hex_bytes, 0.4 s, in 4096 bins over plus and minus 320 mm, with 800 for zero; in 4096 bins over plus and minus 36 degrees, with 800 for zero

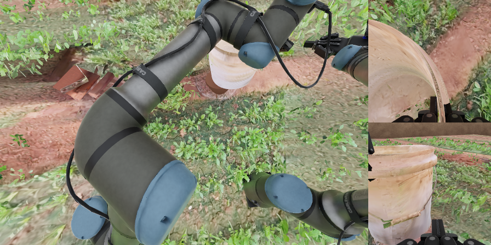R 487 460 517, -80 31 51, 54 0 84, 1. L 313 436 480, 31 85 42, 76 4 -64, 9. Camera 775, -3 93 37, 100 3 0

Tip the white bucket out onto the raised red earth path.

800800800800800800FFD7FB7FB80A7F17E680BFFF
